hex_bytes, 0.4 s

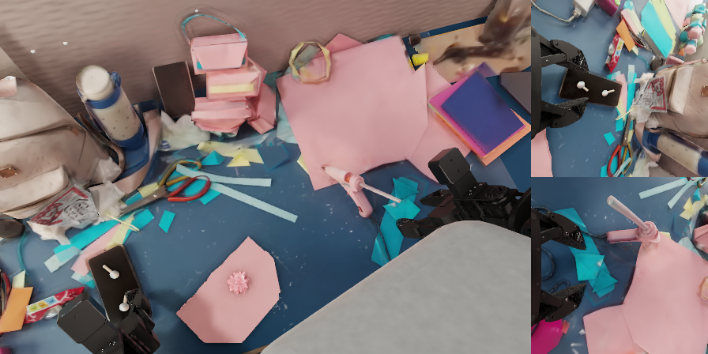R 303 846 251, -26 91 32, 78 0 63, 65. L -272 802 59, -43 76 48, 75 0 66, 49. Camera 873, 0 93 36, 100 0 0

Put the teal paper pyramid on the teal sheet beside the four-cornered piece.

8347FA78F800800800498800800800800800800771
